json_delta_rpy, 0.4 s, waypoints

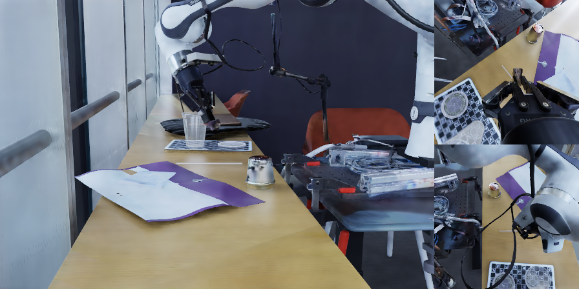R 578 -228 138, -39 41 -82, 66 75 7, 19. Camera 625 1153 323, -5 -98 -19, -100 5 0

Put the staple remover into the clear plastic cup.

{"arm": {"position": {"x": 2.6, "y": -57.2, "z": 26.5}, "rotation": {"roll": -6.3, "pitch": -7.8, "yaw": 5.9}, "grip": 0.00}}
